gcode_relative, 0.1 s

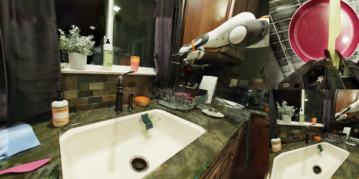R 668 -303 191, -2 -1 -100, 20 98 -1, 15. Camera 100 608 309, 82 -54 -19, -53 -84 7

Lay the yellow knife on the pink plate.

G91 G1 X0.0 Y0.0 Z0.0 A0.0 B0.0 C0.0 S0.0
